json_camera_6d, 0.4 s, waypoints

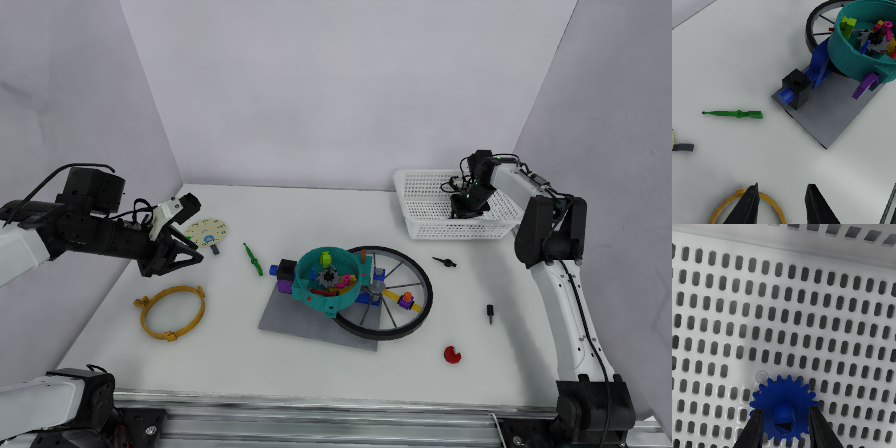R 380 -22 1002, -9 46 88, 98 -11 15, 30. L -275 55 617, 59 24 77, 57 56 -60, 25. Camera 666, 2 -75 -66
{"right": {"position": [0.380, -0.022, 1.002], "rotation": [-0.170, -0.880, 0.444, 0.982, -0.112, 0.155], "gripper": 0.030}, "left": {"position": [-0.275, 0.055, 0.617], "rotation": [0.573, -0.797, -0.192, 0.571, 0.556, -0.603], "gripper": 0.025}}

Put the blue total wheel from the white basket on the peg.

{"right": {"position": [0.378, -0.020, 1.004], "rotation": [-0.171, -0.880, 0.443, 0.982, -0.112, 0.155], "gripper": 0.029}, "left": {"position": [-0.274, 0.056, 0.617], "rotation": [0.574, -0.796, -0.193, 0.570, 0.557, -0.604], "gripper": 0.024}}
